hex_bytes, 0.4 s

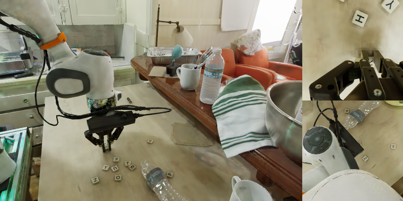R -149 458 503, 0 100 0, -89 0 -45, 17. Camera 474, 1 46 89, 100 -3 0

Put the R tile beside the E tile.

7F88028147FA8077F989F
